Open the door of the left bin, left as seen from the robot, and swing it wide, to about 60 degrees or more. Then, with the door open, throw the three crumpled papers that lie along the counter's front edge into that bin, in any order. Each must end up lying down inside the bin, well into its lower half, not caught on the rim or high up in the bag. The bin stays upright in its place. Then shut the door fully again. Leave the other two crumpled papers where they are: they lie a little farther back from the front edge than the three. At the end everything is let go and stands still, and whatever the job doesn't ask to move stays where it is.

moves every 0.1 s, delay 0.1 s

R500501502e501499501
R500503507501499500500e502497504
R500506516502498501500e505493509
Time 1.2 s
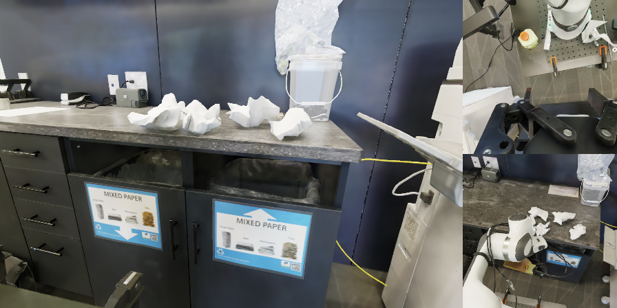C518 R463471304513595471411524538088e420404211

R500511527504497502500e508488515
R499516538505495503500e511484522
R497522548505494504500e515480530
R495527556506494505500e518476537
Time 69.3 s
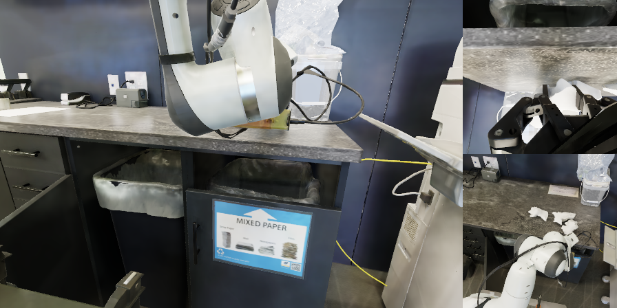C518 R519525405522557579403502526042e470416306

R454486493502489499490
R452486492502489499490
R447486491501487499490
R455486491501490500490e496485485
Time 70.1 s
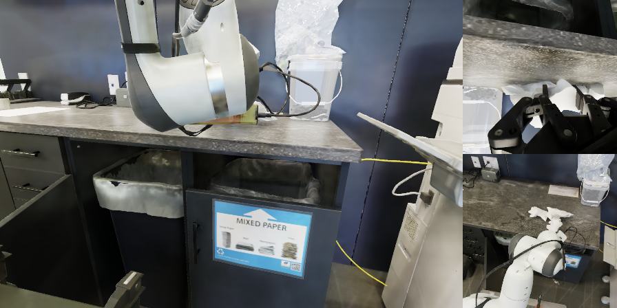C518 R493523407505557582400504504042e466412305

R458486486502489499490
R455486485502488499490
R449485484502486499490
R457486486502489500490
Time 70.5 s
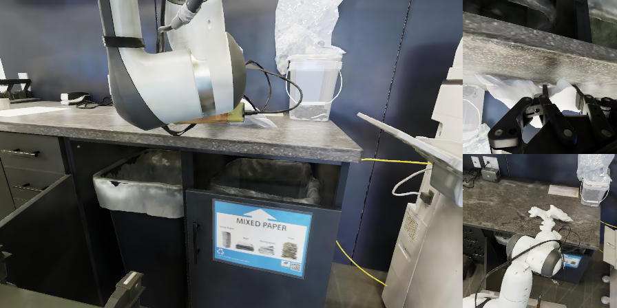C518 R482522405496557582400505492042e465411304

R456486485502489500490
R453486484503488500490e497488486
R448486482503486499490e497488486
R458487483503489500490
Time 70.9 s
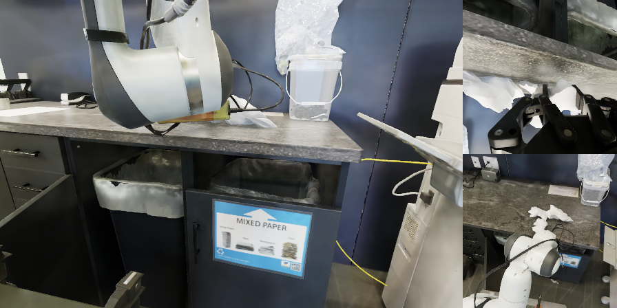C518 R469522404487557581402505481042e463410303

R460487481502489500490
R459487479502488500490
R454488478503486500490
R463488480503489500490
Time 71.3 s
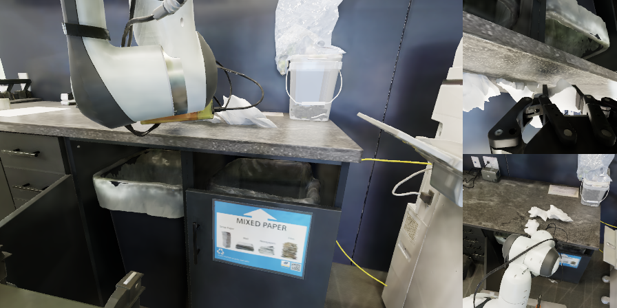C518 R457522401477557579405505469042e462409302

R462489479503488500490
R458490478502487500490
R453490477502486500490
R461489481503489500490e501493489
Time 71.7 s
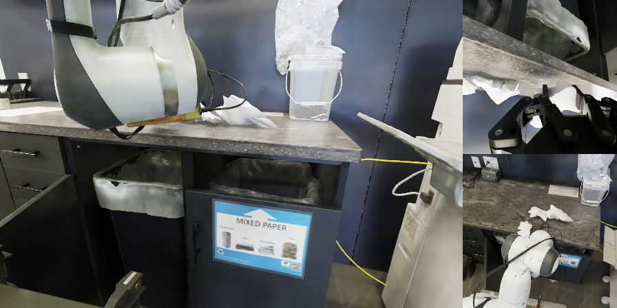C518 R446523398468558575410506457042e462409302

R460491479503488500490e502494491
R459494477502487500490
R458499474501486500490
R467499478501489500490
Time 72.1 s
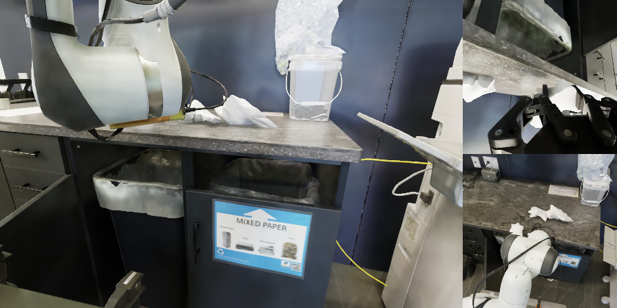C518 R433524394459557571416506446042e461409303

R467504478500489500490
R465509476499489500490
R460514474499487499490
R466512479499490500490e507505503
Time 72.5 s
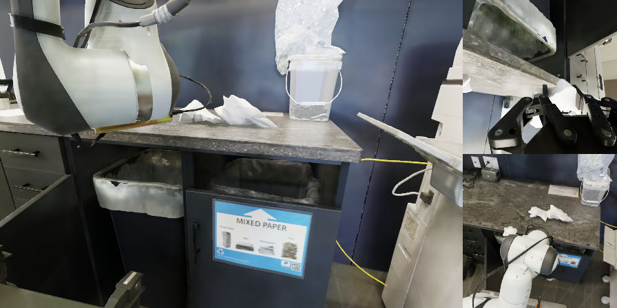C518 R423526388452558566422506438042e461409304

R468517479498491499490e508507505
R471522479497492499490
R473527477497492498490
R479521481498494499490
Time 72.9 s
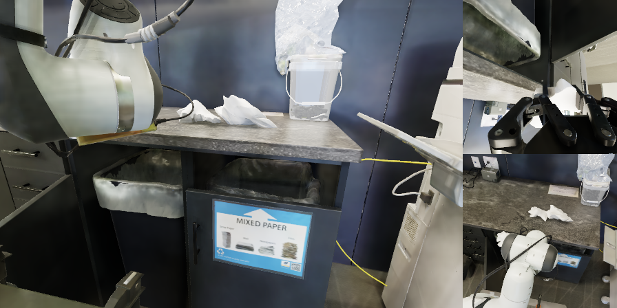C518 R414534383447562558429505430042e461412307

R485526488497499498490
R489533495496504497490
R489540498495507496490
R489531497497505497490
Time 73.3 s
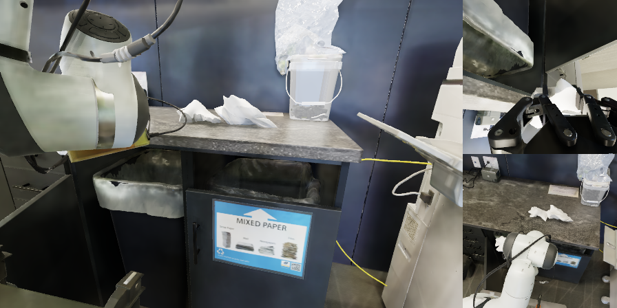C518 R411544382450566556428504431042e461417312

R496530504498507497490e495520519
R506530513499511497490e496522519
R512532521500514497490
R508524519501511499490
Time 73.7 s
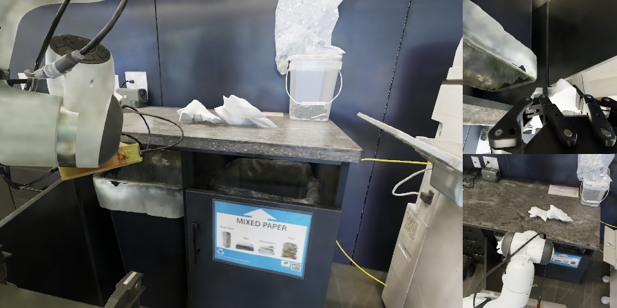C518 R412555383459571557422504438042e458423318

R507521525503511500490
R511519532504513500490
R516520538505516500490
R512515532505513500490
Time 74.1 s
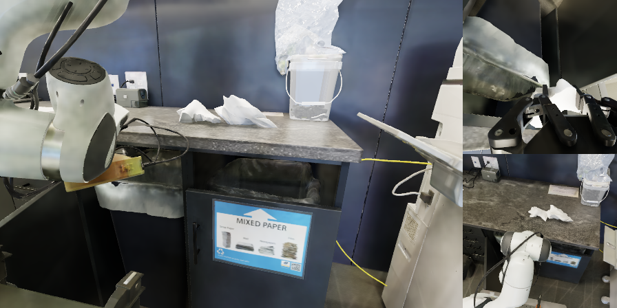C518 R416562390467572561415505448042e456429323

R513513535507513500490
R515511539508513500490
R519511544508515500490e496532516
R514507535507511500490e499526512
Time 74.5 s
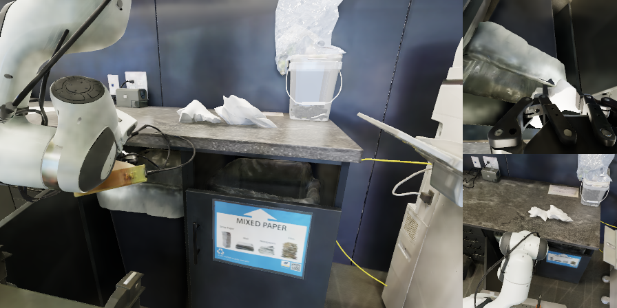C518 R420567400476570567409507460042e453436328

R511506537508511501490
R509504541510512502490
R509504547511513502490
R506506551511513502490
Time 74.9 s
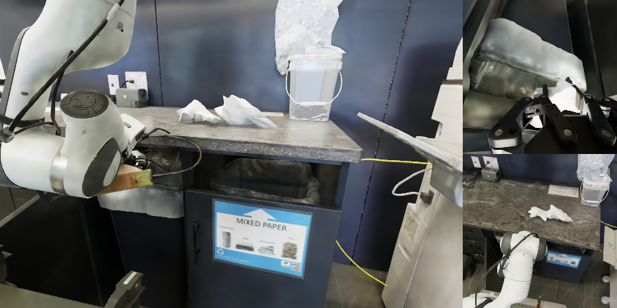C518 R424571412484566573405509471042e451445331

R503506550512513502490
R502505546511512502490
R501504538510510502490
R502503532509508502490
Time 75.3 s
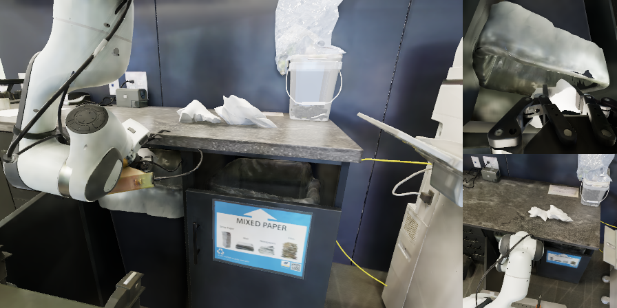C518 R425573423489561578403509479042e449452334

R503501527509507502490
R504500523508507502490
R504499519507507502490
R503498516507506502490
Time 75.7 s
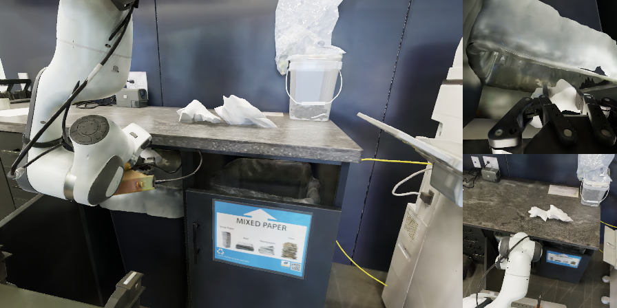C518 R425575429492558581402509483042e447458335

R502497515506505502490
R502496513506505502490
R503496513506506502490
R503496511505506502490
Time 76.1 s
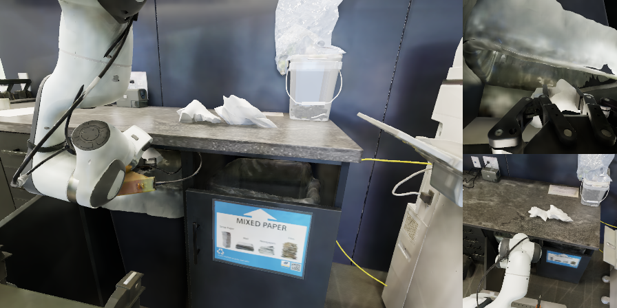C518 R425576433493555583402509485042e446462336

R502496508505505501490
R502495505504504501490
R503494503504504501533
R504494502503504501533
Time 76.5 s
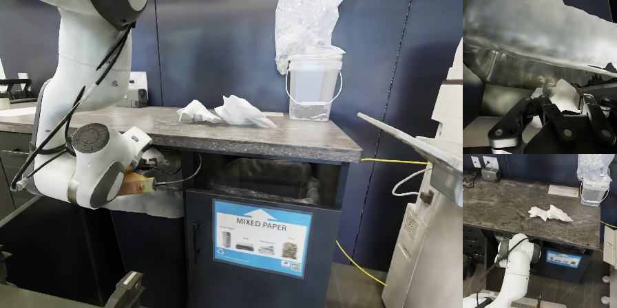C518 R425576435494554584401509487046e445464336

R504493502503504501533
R503494501503503501524
R502495501502503501515
R501497500502502501506
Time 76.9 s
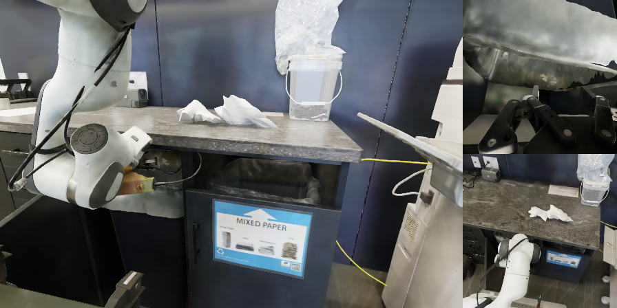C518 R425575435495553585401509489074e445464336

hold
hold
hold
hold
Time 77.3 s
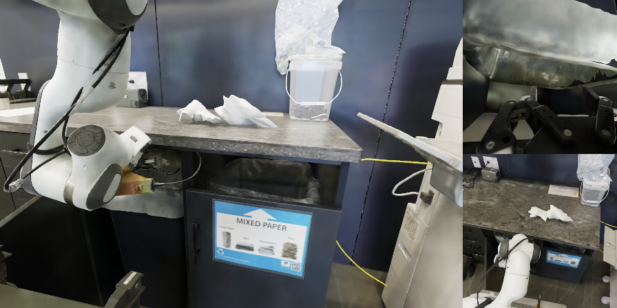C518 R425575435496551586401508490074e445465336

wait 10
R501496485496500500500
R502492470493500501500
R503488456489501501500
R503485461490500501500
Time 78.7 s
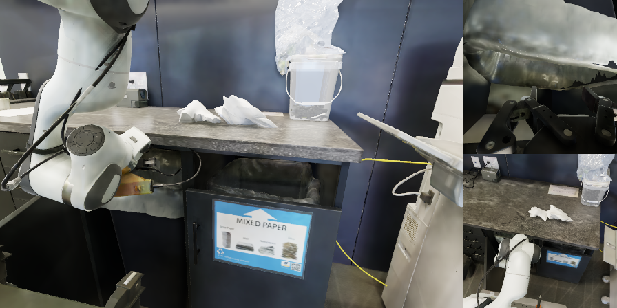C518 R426575431496554584401507491074e446462336

R508473452490501501500
R513464443489502501500
R522453436489505502509
R528445434490506502509
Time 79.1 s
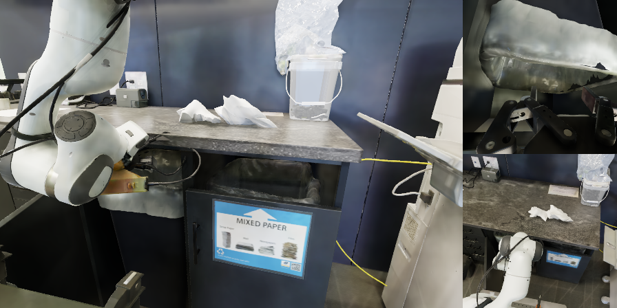C518 R428569420497560580400505493077e449451333

R523454448492504502511e503429473
R527450454494505502505e501430468
R531447458495506502500
R538439464496508502500
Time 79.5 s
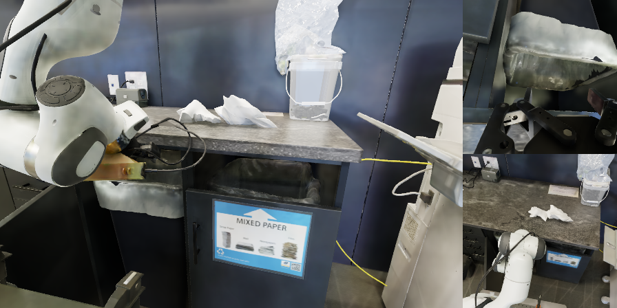C518 R435556409500562578400503498088e452434326

R544433469497509502500
R546430476497510502500
R546430480497509502500
R544430485498509502500
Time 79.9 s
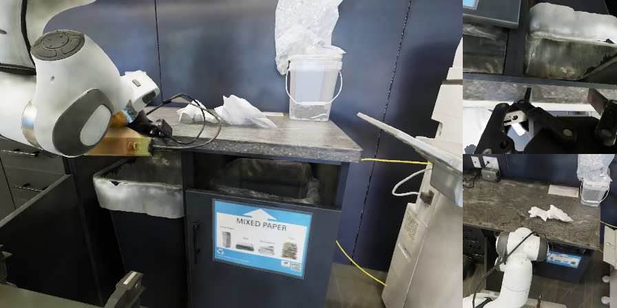C518 R448538406507561579400502507088e453418315

R543431487498509502500
R542432490499509502500
R541433491499509502500
R541434492499509502500
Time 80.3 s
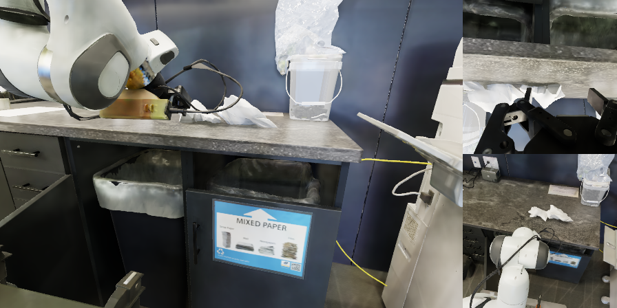C518 R464515407515558580402501517088e451403299

R542435493499508502500
R528454491499506501500
R515473489498503501500
R503491488497501502500
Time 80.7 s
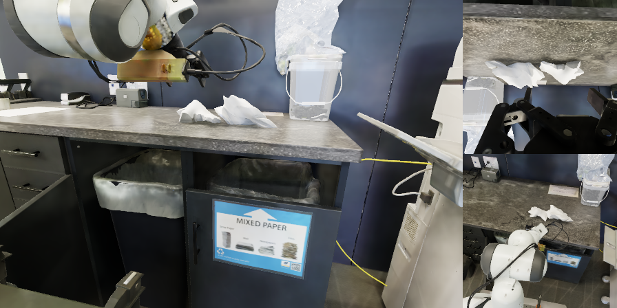C518 R473502407520557580403502523088e449397289

R498500489497501502500
R498502490497500502500
R499501491497500502500
R500499492
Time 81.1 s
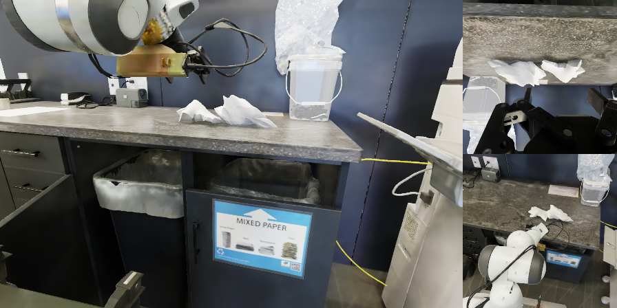C518 R472502406519559579403500523088e448396286

R501497494
R501496496
R500498498
hold
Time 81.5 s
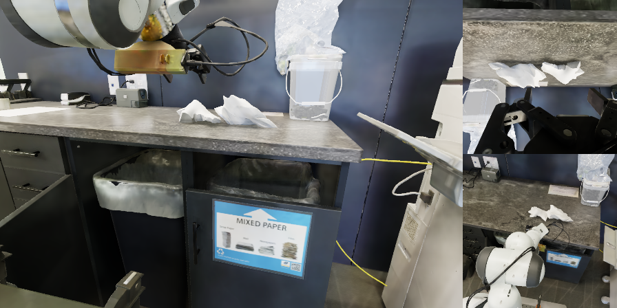C518 R473501404519559578403500523088e447395284

hold
R500501502
R500501502
R500501502
R500501502
R500501502
R500501502
R500501502
R500501502
R500501502
R500501502
R500501502
R501501502
R501501502
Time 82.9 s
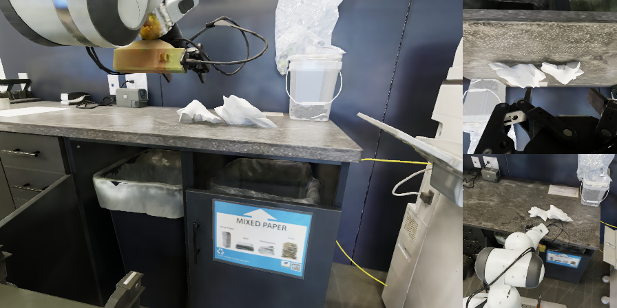C518 R473502404519560578403500523088e447395284

R501500503
R501499503
R501499502
hold
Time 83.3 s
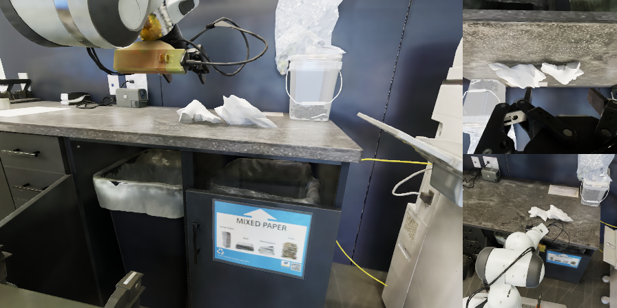C518 R473502404519560578403500523088e447395284

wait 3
R504500502500503502500e500501502
R517502508499510507500e503502505
R534506515498520516500e506504509
R549511523497530527500e509507514
